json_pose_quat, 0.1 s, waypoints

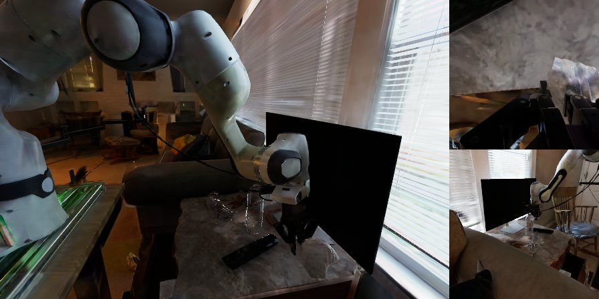R 683 -115 78, 3 -20 -98, 99 -13 6, 15. Camera 359 -484 509, 25 93 -27, 97 -26 1
{"arm": {"position": [0.683, -0.115, 0.078], "rotation": [0.087, 0.750, 0.653, -0.053], "gripper": 0.015}}

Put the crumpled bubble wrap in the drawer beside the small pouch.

{"arm": {"position": [0.674, -0.114, 0.084], "rotation": [0.075, 0.748, 0.657, -0.057], "gripper": 0.000}}
